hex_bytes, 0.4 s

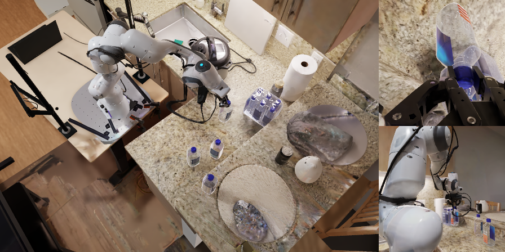R 210 1404 874, 43 90 -3, 8 0 100, 29. Camera 1784, 0 89 46, 100 0 0

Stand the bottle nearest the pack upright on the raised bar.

7FA800805800800800FFF
